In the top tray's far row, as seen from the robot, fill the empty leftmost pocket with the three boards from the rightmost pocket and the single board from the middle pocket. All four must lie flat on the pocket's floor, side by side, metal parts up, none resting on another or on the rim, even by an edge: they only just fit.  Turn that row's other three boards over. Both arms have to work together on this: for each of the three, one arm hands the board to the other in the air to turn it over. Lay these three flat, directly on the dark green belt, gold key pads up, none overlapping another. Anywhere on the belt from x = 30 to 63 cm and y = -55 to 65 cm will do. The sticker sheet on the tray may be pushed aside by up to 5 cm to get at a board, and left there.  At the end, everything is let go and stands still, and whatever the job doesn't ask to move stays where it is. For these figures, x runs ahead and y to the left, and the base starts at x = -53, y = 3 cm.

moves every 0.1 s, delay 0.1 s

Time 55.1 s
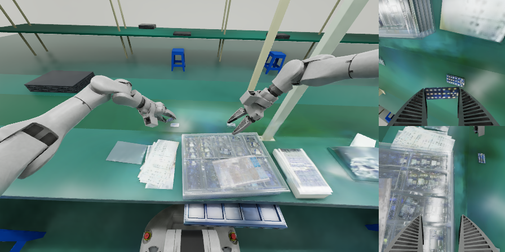C546 R562629370463593500483493598070e618522292 L471642400533582547407537503060e406558289 E500544

R530519510500492470500 L465524538505496528500
R528523509500493472500 L470523535505496525500
R518526505500495482500 L481524523503497516500
R508528502500497492500 L493525513501499508500
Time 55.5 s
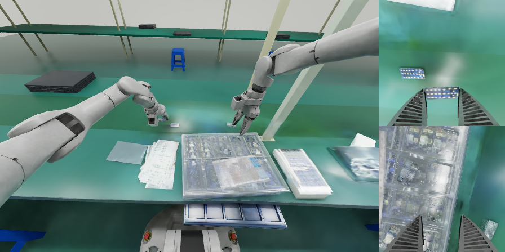C546 R571637374497600499472500596070e607517301 L457653412502585552400503499060e417557298 E500544

R506527501500499497500 L497524506501500503500
R505525500 L500521503
R504515499 L500513501
R503507500 L500507499
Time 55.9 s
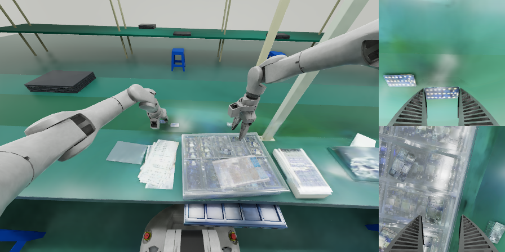C546 R572645374499600499471501596070e604520304 L457660414500585553400500499059e421558300 E500544

R503503501 L499503500
R503503501 L499502500
R503502501 L499502500
R503502501 L499502499
R502502501 L499502500
hold
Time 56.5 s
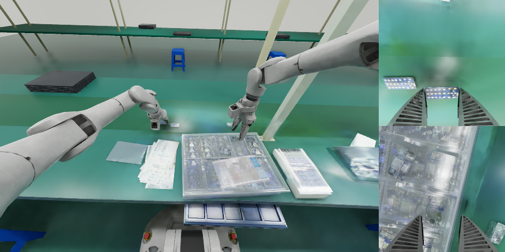C546 R573646374500600499471501596070e604521304 L457661414499585553400500499059e421558300 E500544

hold
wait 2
R501504500 L500504500
R501507500500501500500 L500508500
R501508499 L500509499
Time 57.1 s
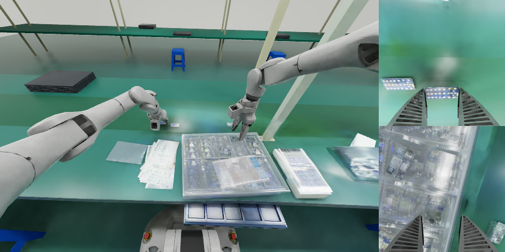C546 R573647374500600499472501596070e604522304 L457662414499585553400500499059e422559300 E500544

R500506500 L501508499
R500504500 L501506499
L501504499
R499500503 L500503499499500500514
